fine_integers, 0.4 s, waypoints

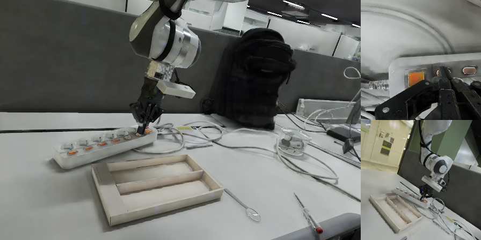R 677 107 60, -6 18 -98, -33 92 19, 0. Camera 44 357 370, 80 -49 -35, -45 -87 18
67737,10654,5961,5243,-30526,-2992,39

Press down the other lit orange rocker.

67637,10263,4052,5028,-30509,-2930,45
